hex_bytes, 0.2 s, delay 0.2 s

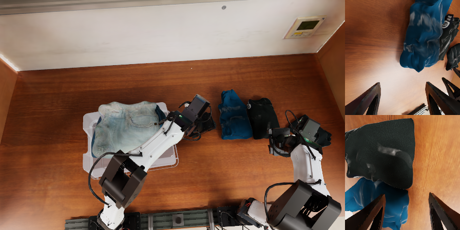R 396 859 248, -6 90 43, 8 43 -90, 55. L 136 826 286, 55 82 17, 79 -58 20, 60. Camera 955, -1 92 38, 100 1 0

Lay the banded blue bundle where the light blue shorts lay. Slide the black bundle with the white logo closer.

8008008008008008006E37EA8048918037DE830612
